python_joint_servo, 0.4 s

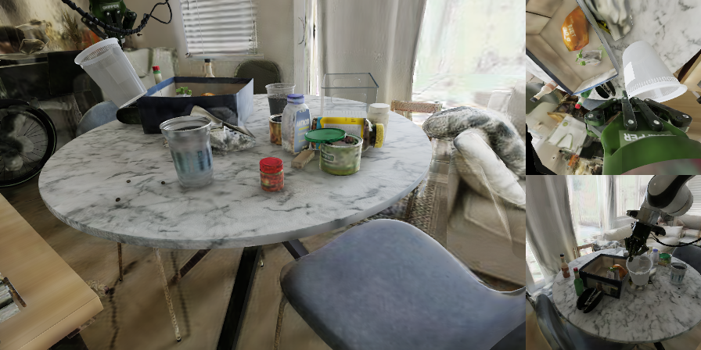R joints 47 -15 -37 -142 15 141 -93, 486 132 248, 14 33 -93, -99 1 -14, 6. Camera 88 -654 272, 69 57 -46, 62 -79 -6
arm.servo_j([0.819, -0.255, -0.650, -2.472, 0.266, 2.457, -1.621])
arm.gripper.move(0.006)

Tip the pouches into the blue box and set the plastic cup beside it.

arm.servo_j([0.967, -0.131, -0.969, -2.497, 0.776, 2.283, -2.046])
arm.gripper.move(0.000)
